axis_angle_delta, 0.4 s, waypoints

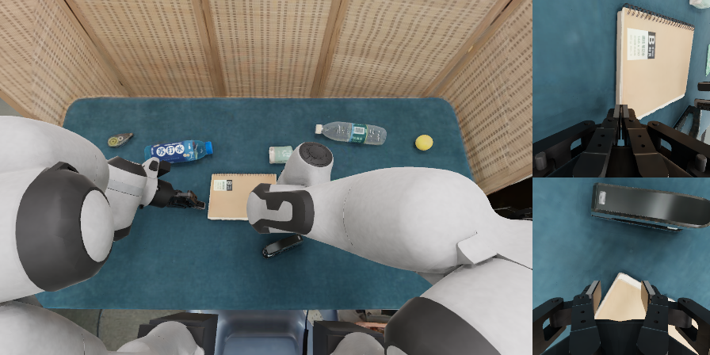R 379 -19 51, -12 18 -98, -55 81 22, 44. L 391 223 39, 0 -69 -72, 4 -72 69, 1. Camera 157 8 879, 37 2 -93, 6 -100 0

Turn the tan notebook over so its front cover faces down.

right position: 1.1 0.2 -0.9; rotation: -0.63 -0.49 0.61 1.5; gripper: 4.4
left position: 0.2 0.0 -0.2; rotation: -0.46 -0.74 0.49 2.2; gripper: 0.0
